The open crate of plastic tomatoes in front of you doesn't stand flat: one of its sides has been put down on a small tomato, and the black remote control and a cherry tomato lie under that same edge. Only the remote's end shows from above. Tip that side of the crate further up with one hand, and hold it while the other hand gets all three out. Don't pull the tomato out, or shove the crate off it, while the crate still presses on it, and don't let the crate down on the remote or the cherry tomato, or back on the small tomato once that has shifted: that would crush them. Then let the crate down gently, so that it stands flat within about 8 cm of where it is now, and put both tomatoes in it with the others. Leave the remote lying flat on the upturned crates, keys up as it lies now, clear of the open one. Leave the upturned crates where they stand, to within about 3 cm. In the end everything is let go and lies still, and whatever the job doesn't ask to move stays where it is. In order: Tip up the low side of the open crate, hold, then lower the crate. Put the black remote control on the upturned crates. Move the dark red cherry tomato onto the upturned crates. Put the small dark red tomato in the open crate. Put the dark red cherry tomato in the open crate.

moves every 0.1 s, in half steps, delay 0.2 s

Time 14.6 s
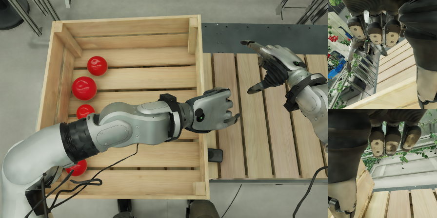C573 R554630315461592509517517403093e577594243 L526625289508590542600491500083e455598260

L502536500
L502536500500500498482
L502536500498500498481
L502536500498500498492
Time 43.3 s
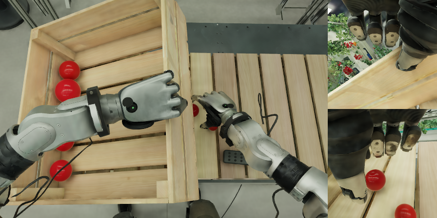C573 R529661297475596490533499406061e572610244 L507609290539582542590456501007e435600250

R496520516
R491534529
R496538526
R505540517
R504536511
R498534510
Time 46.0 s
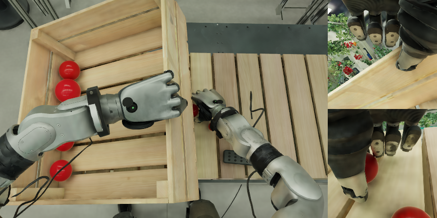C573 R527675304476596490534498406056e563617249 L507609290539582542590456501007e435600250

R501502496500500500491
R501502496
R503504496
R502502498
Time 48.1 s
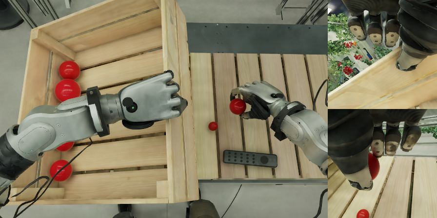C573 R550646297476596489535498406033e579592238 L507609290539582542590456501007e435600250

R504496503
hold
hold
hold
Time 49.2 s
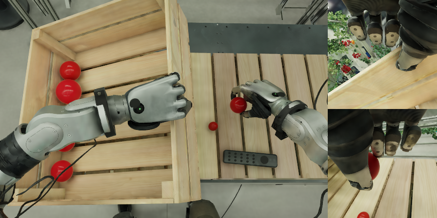C573 R550645298475596490534499406033e579592238 L509612290537583542591459501007e436600251

L522528501502500510496
L520528501502500512496
L518524503502500510496
L518526503502500510496
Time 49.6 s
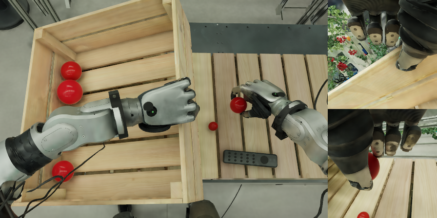C573 R550645298475596490534499406033e579592238 L513616290533585541593464501007e439601253

L518526503502498510496
L518530503502498512496
L518530501502500512496
L518532503502500512496
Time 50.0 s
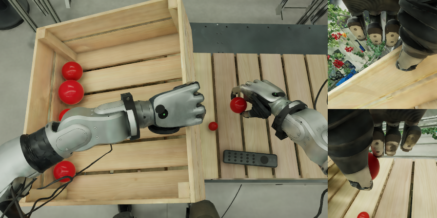C573 R550645298475596490534499406033e579592238 L516620290528587541595469501007e443602255

L516534502502500514496
L514534502504498515496
L512534504504498515496
L511534506504498515496
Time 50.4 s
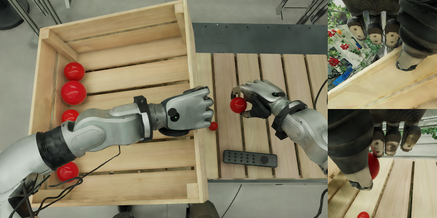C573 R550645298475596490534499406033e579592238 L520624289524588540596473500007e446603257

L509538507504498515496
L509538507504498515496
L509538505504498515496
L509540505501496516496
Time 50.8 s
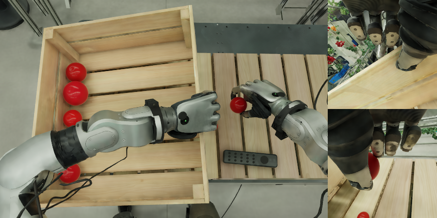C573 R550645298475596490534499406033e579592238 L523629289520589540598479499007e450604258

L505532505502496512496
L503534505502496512496
L503538505502498514496
L505544507501498516496
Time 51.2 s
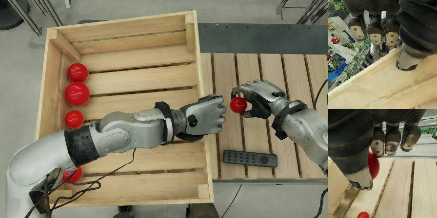C573 R550645298475596490534499406033e579592238 L526633289515590541599483499007e454605259

L505544505501498516496
L501542504503498517496
L501542504503498517496
L501544504503498517496
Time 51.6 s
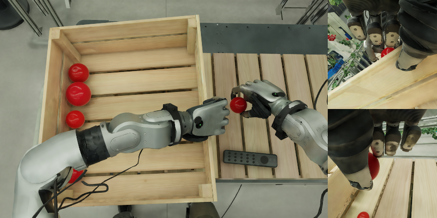C573 R550645298475596490534499406033e579592238 L529638289511591541599488500007e458606260

L501544504503498517496
L499542504503498517496
L497540506501496516496
L495536505502498514496
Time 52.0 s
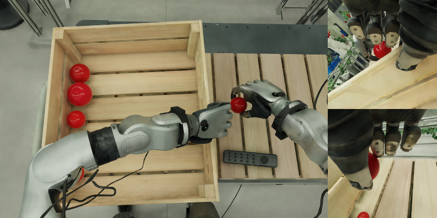C573 R550645298475596490534499406033e579592238 L531643289506591541600494499007e461607260

L495532505502498512496
L491530503502498512496
L490526502502498510496
L490522502502498510538
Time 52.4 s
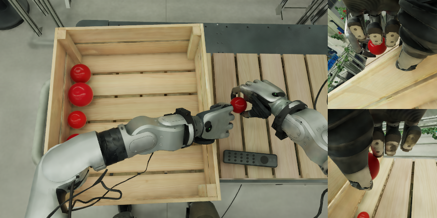C573 R550645298475596490534499406033e579592238 L532646289503591541600497500007e464608260

L490520502502498510538
L483524503502498512524
L480528501502498514500
L480528499500500514500
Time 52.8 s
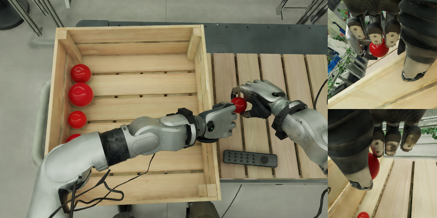C573 R550645298475596490534499406033e579592238 L534646290504591542600495500037e465608260

L482526497500500514500
L486522496498500510500
L492502499499498504505
L494484499498500502505
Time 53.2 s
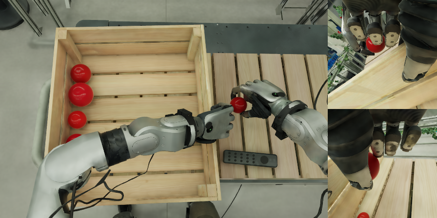C573 R550645298475596490534499406033e579592238 L532648290500590543600500500038e465608260

L494476499
L498468500
L504466499
L502468498
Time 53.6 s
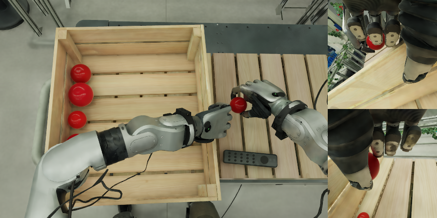C573 R550645298475596490534499406033e579592238 L530646290497590543600503500041e464607260

L500472498
L498474498
L500474498
L500474500
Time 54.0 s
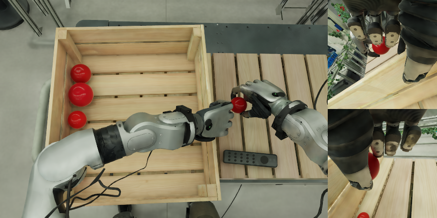C573 R550645298475596490534499406033e579592238 L530643290498591542600503500041e463605260

L500476498
L500478500
L500478500
L502478500
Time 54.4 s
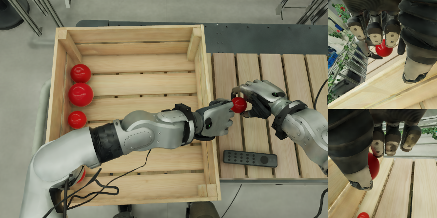C573 R550645298475596490534499406033e579592238 L530640290498591542600503500041e463604261

L502480498
L502480498
L500478500
L500478500
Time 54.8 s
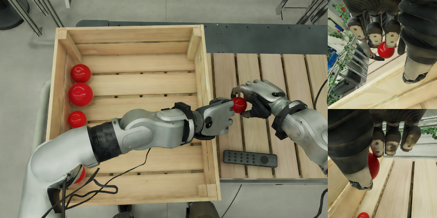C573 R550645298475596490534499406033e579592238 L529638290498591542600503500041e462603261

L500478500
L500478498
L500478500
L502482500
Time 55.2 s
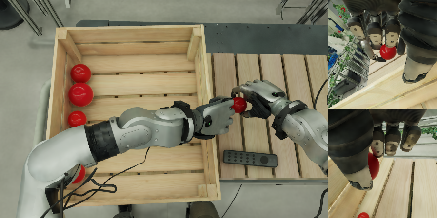C573 R550645298475596490534499406033e579592238 L529636290498591542600503500041e462602261

L502486500
L502490500
L502490500
L504490501
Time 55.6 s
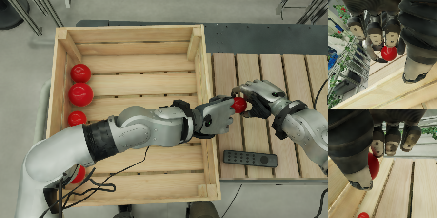C573 R550645298475596490534499406033e579592238 L528635290498591542600503500041e461601261

L504490501
L502492498
L502494498
hold
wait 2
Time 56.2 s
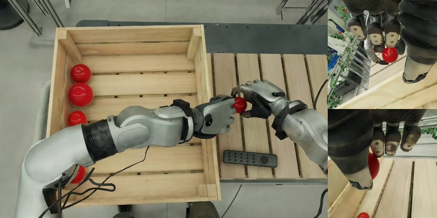C573 R550645298475596490534499406033e579592238 L529634290499591542600502500041e461601261

hold
L493500505500498498500e494502499
L475498514498492500500e482500499
L449496528494486499500e464498496
L419494538488480498500e449496492
L394492542486478496500e433494486
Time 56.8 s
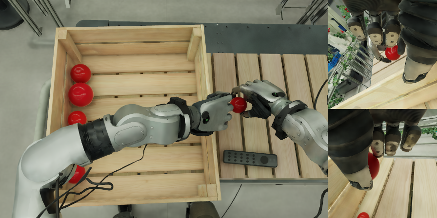C573 R550645298475596490534499406033e579592238 L526633292498591542600501503041e459600260

L378488540483474493500e424492478
L366484532483472491500e420490469
L359478521483470489500e419490459
L355474510486470488500e421488449
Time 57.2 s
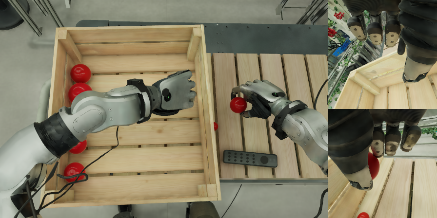C573 R550645298475596490534499406033e579592238 L506631300493593535598500520041e447598257

L363468495486474486500e428488444
L371466484488476484500e435488439
L382466476493478483500e445490437
L397468474496480485500e453490440
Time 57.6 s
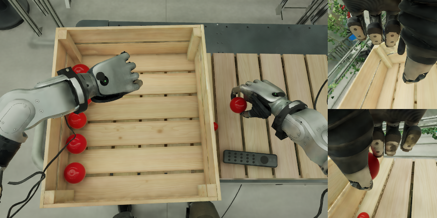C573 R550645298475596490534499406033e579592238 L479625303493596527592495540041e433596248

L419472471498484488500e466492448
L442480473498488490500e476494460
L465488480497494491500e486496474
L488498488e494500489
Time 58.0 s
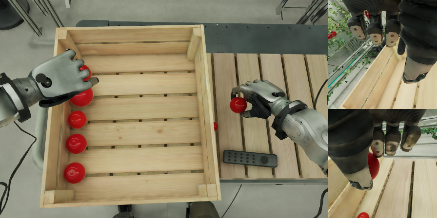C573 R550645298475596490534499406033e579592238 L460619299497597525585489552041e425594238

L499504494
L498504498
L498506498
L498506498
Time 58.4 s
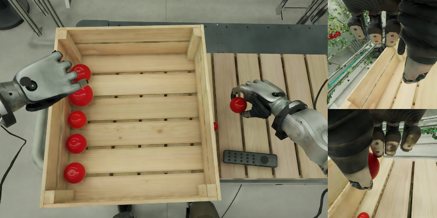C573 R550645298475596490534499406033e579592238 L458617297499597525584487552041e423593235

L498504498
L498504498
hold
hold
